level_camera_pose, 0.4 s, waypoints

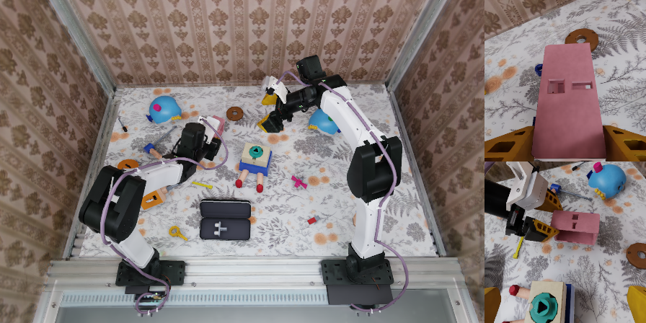R 45 729 579, -83 55 8, 18 13 98, 91. L -136 848 576, 20 56 81, 92 18 -35, 44. Camera 958, -2 87 49, 100 3 0
R511682395417555508518513598091 L466712394520556581592518465044

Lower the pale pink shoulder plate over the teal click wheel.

R510685395417556507518514597092 L473703393547536580573535441000
